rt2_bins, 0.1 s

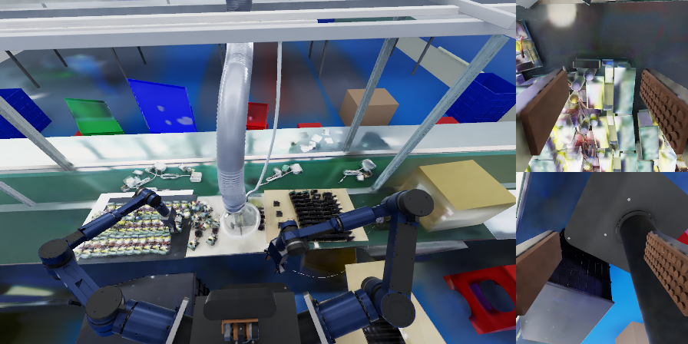R 207 -104 179, -10 16 -98, -86 -51 1, 60. L 486 432 60, 9 0 -100, -99 4 -9, 53. Camera -82 -44 1189, 65 -1 -76, -4 -100 -2

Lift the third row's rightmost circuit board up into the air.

0 128 128 128 128 128 128 48 128 128 127 128 128 128 77
